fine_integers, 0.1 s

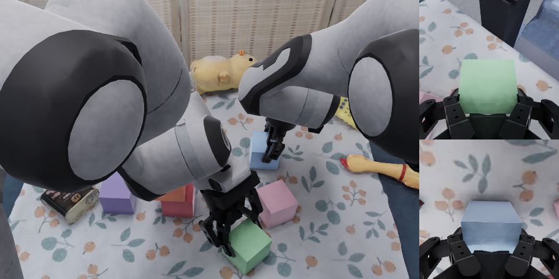R 570 -91 48, 0 20 -98, -100 2 0, 65. L 311 -34 55, -43 -42 -80, -69 72 -1, 64. Camera -56 23 804, 65 3 -76, 6 -100 1
56994,-9138,4755,-20945,21379,2072,6471,31096,-3386,5476,9384,-23408,3236,6449

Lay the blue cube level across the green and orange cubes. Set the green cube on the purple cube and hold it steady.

56967,-9136,4734,-20932,21373,2101,2478,31136,-3213,8917,9918,-23228,3419,2474
